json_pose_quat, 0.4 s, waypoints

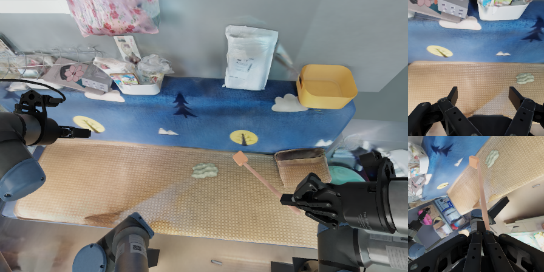R 187 -152 1054, 16 66 -73, -53 -57 -63, 0. L 373 470 952, 47 1 -88, 1 -100 -1, 88. Camera 79 -2 1510, 48 8 -87, 9 -99 -5
{"right": {"position": [0.187, -0.152, 1.054], "rotation": [0.363, -0.886, 0.288, 0.025], "gripper": 0.000}, "left": {"position": [0.373, 0.470, 0.952], "rotation": [0.005, -0.970, -0.002, -0.244], "gripper": 0.088}}

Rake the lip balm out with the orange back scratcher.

{"right": {"position": [0.216, -0.162, 1.084], "rotation": [0.381, -0.861, 0.337, -0.010]}}
